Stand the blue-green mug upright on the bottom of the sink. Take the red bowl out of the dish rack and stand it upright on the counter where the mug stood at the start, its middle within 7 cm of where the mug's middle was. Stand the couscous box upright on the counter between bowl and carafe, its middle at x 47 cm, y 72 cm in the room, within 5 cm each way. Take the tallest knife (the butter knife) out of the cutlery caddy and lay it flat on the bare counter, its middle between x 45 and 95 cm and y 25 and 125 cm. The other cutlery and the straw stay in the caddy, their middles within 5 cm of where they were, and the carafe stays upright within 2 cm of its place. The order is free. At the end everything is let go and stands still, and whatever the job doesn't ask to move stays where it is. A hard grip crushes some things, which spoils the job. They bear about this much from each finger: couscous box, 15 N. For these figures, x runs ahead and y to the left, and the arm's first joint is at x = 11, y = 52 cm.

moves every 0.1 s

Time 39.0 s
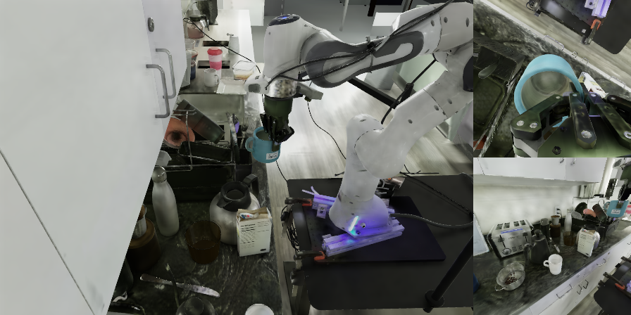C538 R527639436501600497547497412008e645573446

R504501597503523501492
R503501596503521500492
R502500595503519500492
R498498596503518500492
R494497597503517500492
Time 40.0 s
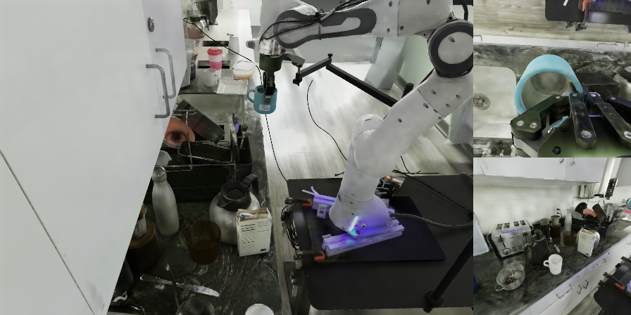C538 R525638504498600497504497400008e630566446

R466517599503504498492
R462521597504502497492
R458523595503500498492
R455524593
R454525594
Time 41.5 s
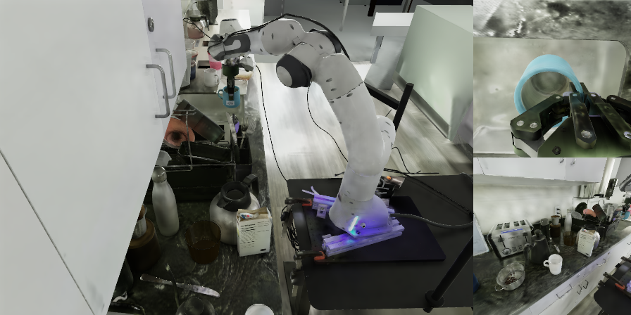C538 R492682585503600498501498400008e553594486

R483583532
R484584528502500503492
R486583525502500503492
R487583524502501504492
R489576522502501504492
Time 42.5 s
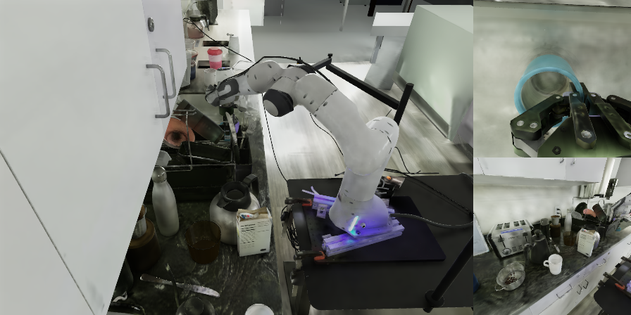C538 R487735592504600499503499400008e545625499

R495518513501502505492
R495509513501502505492
R496503512502502505492
R496500511502502504492
R496500509501502504492
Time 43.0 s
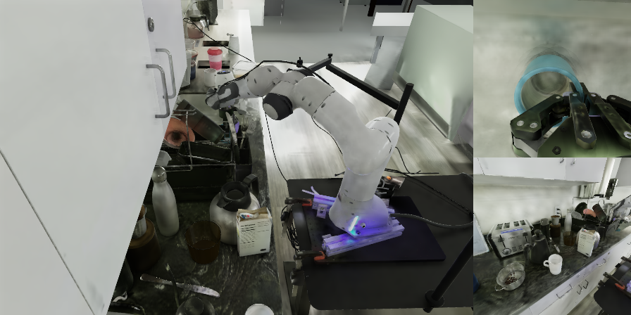C538 R486738594503600499503499400008e545629500

R497500508501502504492
R498501507501502503492
R500501506
R500501502
hold
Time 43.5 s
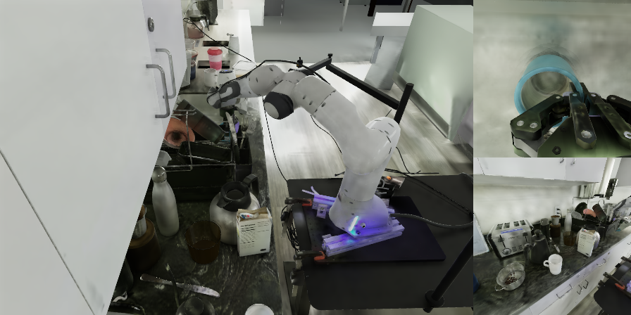C538 R486738596500600500501500400008e547629502

R498501499
R499500499
R500500499
hold
hold
R501500500500500500518
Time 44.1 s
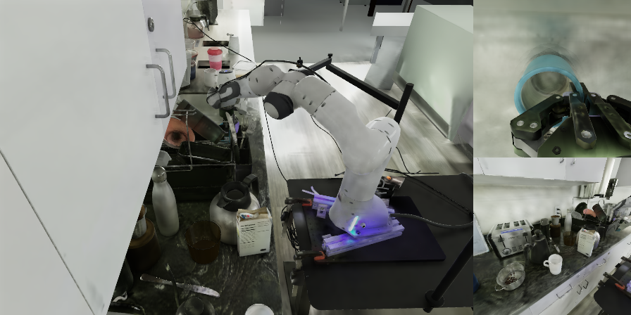C538 R485738596500600500502500400008e546629502

R501500500500500500518
R501499500500500500518
R501500499500501500509
R502485499
R502469499
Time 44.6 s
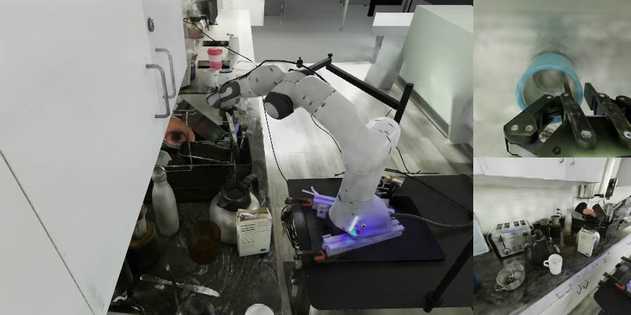C538 R485737596499600500501500400026e547628501

R502442498
R504420496
R509405487
R513400480497500498500
R517402469496501499500
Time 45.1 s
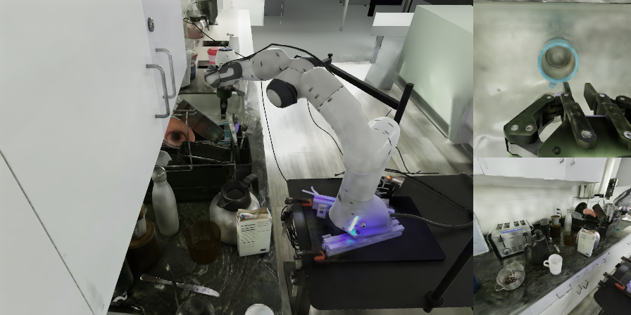C538 R482708599495600503501503400026e549615498

R520407461496502500500
R523413451496503502500
R525417444496503503500
R526419437495503504500
R527420434495503505500
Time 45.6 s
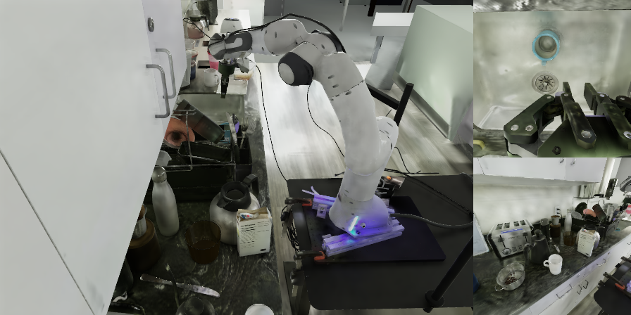C538 R483674588487599503497502400026e558591487

R527423429495503506500
R526426425495503507500
R523434417494503509500
R521440412494503511500
R518451405494504513500
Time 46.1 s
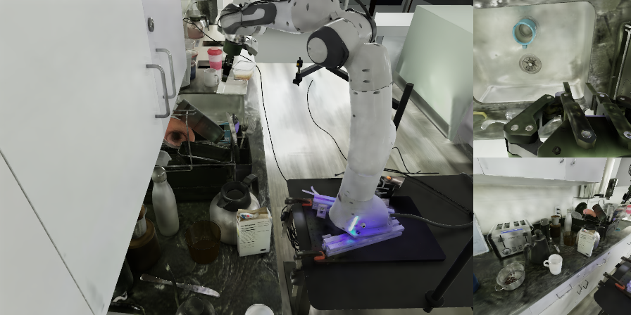C538 R485645567474596500492498400026e575572471

R513459400495505515500
R508471395495505517500
R504480390495505518500
R503489388494505519500
R503494388494505520500
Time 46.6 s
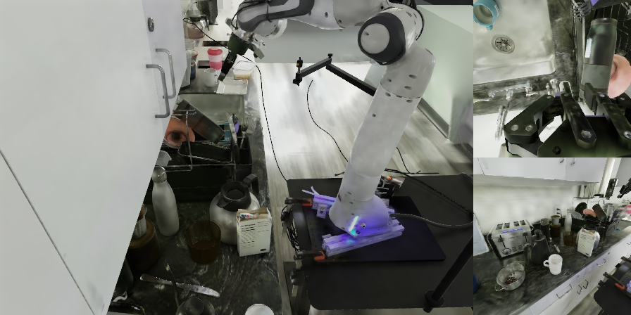C538 R483632534453588498486490401026e599562454

R503498390495505520500
R503499391495506520500
R495510400495505518500
R487520408496505516500
R476537431497504512500
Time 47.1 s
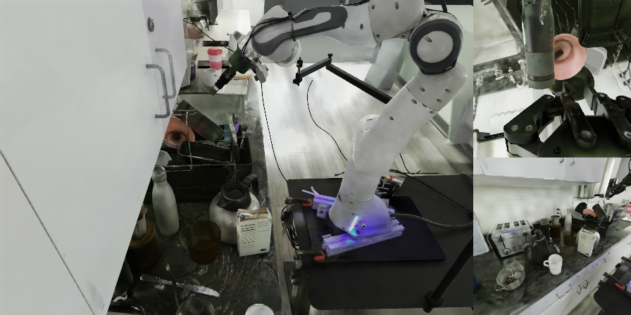C538 R476630500432573497483480403026e618563444

R467550451498503508500
R461557470499501504500
R456560483
R454558490
R452552493503499499500
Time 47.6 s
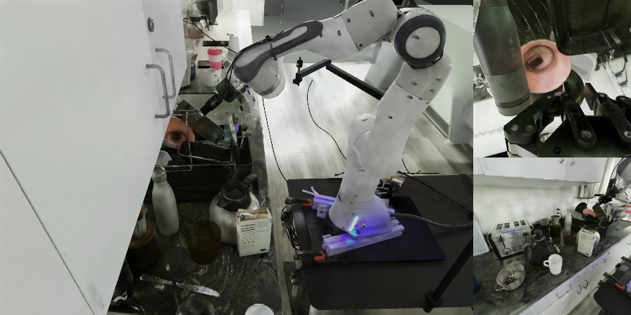C538 R463647487427569496481474405026e606562450

R451545493503499499500
R452540493504498500500
R458533494504498499500
R464528496505498499500
R475519500504498499500
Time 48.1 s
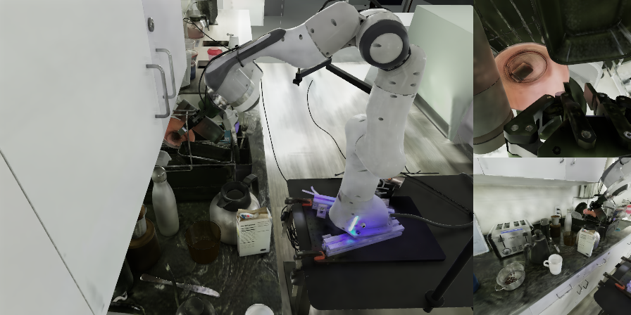C538 R448659483428569495481474405026e587563449

R485512501504499500500
R493506503504499500500
R498503502503498500500
R500502501503498500500
R501503501503498500500
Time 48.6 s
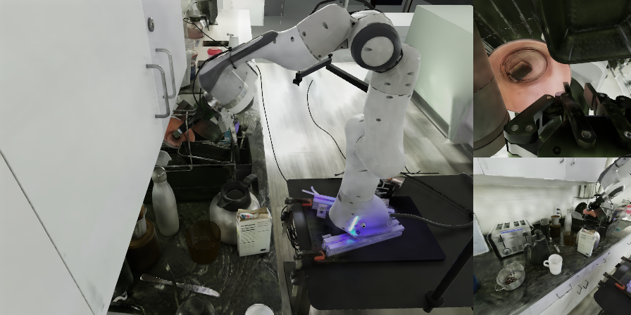C538 R445660483428569496481475405026e582564448

R501504500503498500500
R501503499
R501503499
R501502500
hold
